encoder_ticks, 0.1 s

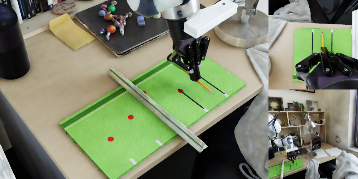R joints 20 38 0 -101 -14 121 -24, 555 156 44, -21 -30 -93, -78 62 -2, 6. Camera -151 173 701, 69 13 -71, 18 -98 -1
2276,2480,2047,895,1892,3423,1779,6

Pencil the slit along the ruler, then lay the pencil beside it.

2232,2291,2086,606,1956,3656,1753,0
